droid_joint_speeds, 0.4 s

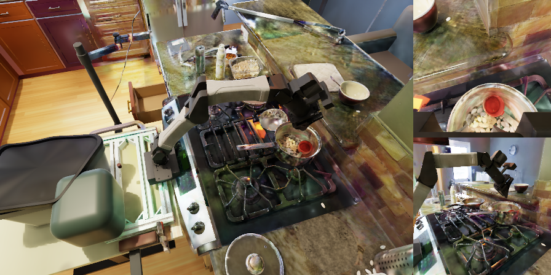R joints -13 126 129 -47 -1 5, 552 -116 208, 71 -14 -69, -27 -96 -8, 34. Camera 60 -525 865, 16 56 -81, 96 -28 0

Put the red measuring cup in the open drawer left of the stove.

[-0.05, 0.19, -0.14, 0.35, -0.21, 0.08, 0.53]
